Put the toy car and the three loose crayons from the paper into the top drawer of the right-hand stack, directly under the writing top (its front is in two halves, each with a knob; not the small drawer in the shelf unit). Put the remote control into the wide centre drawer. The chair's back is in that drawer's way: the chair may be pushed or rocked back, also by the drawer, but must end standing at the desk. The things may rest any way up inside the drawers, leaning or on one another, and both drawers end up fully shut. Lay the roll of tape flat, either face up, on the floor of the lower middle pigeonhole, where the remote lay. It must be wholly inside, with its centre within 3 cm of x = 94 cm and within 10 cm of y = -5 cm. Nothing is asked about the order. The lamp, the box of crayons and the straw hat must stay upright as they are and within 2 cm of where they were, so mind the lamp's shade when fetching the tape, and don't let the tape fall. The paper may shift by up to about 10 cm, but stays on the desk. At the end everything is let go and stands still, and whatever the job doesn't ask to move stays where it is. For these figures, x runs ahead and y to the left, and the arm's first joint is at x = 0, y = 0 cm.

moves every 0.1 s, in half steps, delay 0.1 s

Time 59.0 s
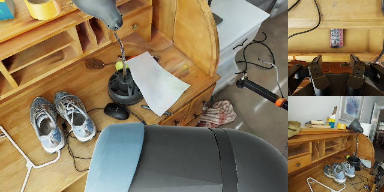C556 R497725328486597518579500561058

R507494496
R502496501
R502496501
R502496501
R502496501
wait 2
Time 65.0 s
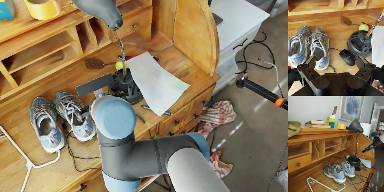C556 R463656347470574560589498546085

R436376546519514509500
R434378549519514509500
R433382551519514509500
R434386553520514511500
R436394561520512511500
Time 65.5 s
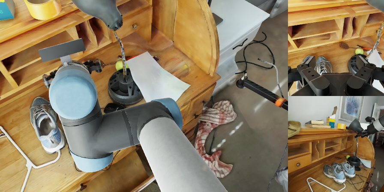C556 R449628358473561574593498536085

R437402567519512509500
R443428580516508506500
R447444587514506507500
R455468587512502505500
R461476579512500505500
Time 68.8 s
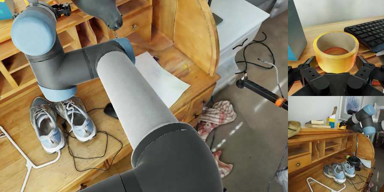C556 R428612397472544585595500531083

R502502499500500500460
R499502498500500500460
R499502498500500500460
hold
hold
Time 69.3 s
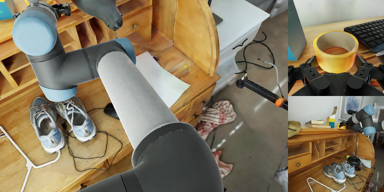C556 R428612397472544585595500531079

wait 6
R500492494
R504482491
R509476471500498500490
R514474453500496500490
R524480421500492500490
R530484403500490500490
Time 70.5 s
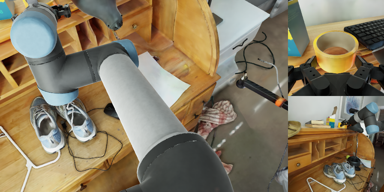C556 R429610393471545585595500532079

R532492390500488500490
R531498392500488500490
R525524415502488501490
R518548437502488501490
R507586471502486501490
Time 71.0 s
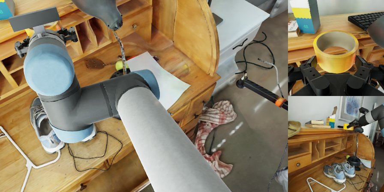C556 R436614369464546581591500541079

R501606487502484499490
R496626501502484501490
R494630502502486501490
R495634503501486502490
R493636504500486500490
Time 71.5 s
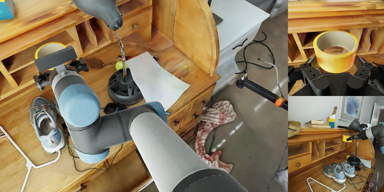C556 R435641366454546576586500551078

R489634513500484500490
R482632519502486499490
R473604536502488499490
R465578547502492499490
R456540561
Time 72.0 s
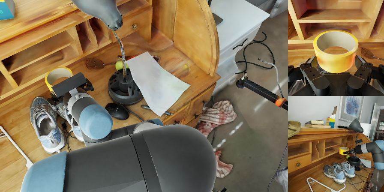C556 R431670370446546571580500560078

R455524562
R462508552
R474504534
R488500516
R494498508
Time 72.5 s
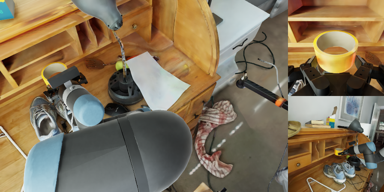C556 R424675380446546570579500561078

R497496503
R497496503
R499496502
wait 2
R494500508
R488502516
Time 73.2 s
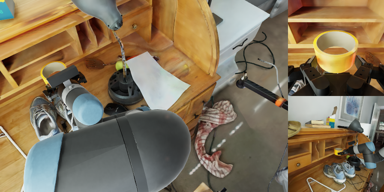C556 R423675381445546570579500561078

R473504536
R462506552
R451506563
R449506564
R449506564
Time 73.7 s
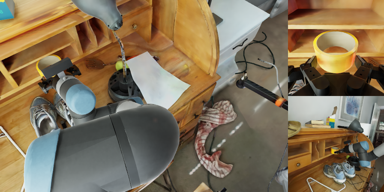C556 R415676391445545570579500561078

R451506563
R458506553
R466506542
R475508530
R480508526
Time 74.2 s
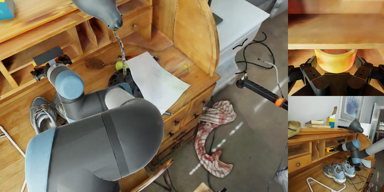C556 R406677404445545570579500561078

R486508516
R489508513
R495508503
R497506503
R499502498498500499514
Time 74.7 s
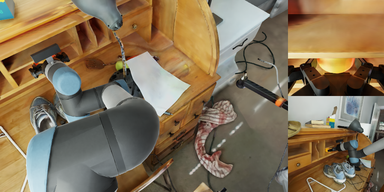C556 R403678407445545570579500561078

R500502500498500499507
R499500498498500501507
hold
hold
hold
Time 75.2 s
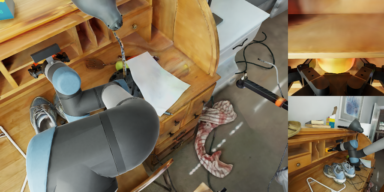C556 R403678407445546570579500561085

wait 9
R508498492
R514496482
R531492463
R542488449
R562478429
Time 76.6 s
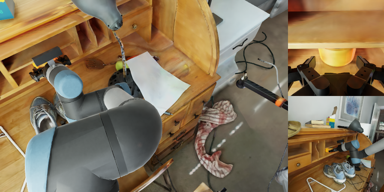C556 R406678402445547570579501562085

R569472419
R571470419
R565472427
R546480448
R532484466
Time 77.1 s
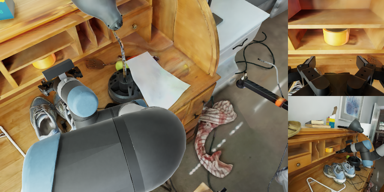C556 R420673384445547569579501562085

R515492488
R510494497
R503498503
R503498503
R503498503
R503498503
hold
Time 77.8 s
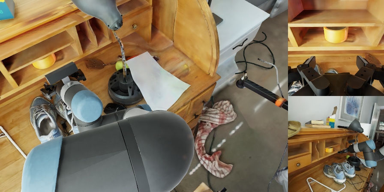C556 R423672381445546570579501561085

hold
hold
hold
hold
hold
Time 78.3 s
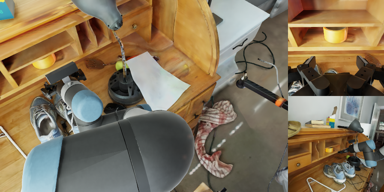C556 R423672381445546570579501561085

hold
hold
hold
hold
hold
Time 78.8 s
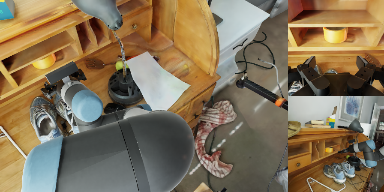C556 R423672381445546570579501561085

hold
hold
hold
hold
hold
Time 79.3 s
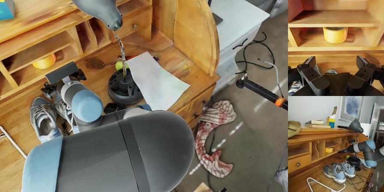C556 R423672381445546570579501561085

done
